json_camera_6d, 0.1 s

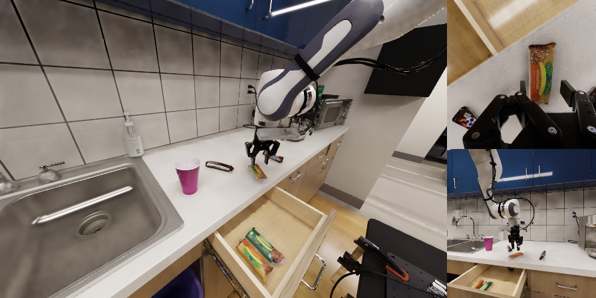R 155 57 606, -2 89 46, -99 6 -15, 55. Camera 553, 3 -91 -42
{"arm": {"position": [0.155, 0.057, 0.606], "rotation": [0.160, 0.453, -0.877, -0.987, 0.058, -0.150], "gripper": 0.055}}

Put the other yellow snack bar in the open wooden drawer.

{"arm": {"position": [0.153, 0.056, 0.608], "rotation": [0.155, 0.416, -0.896, -0.988, 0.040, -0.152], "gripper": 0.054}}
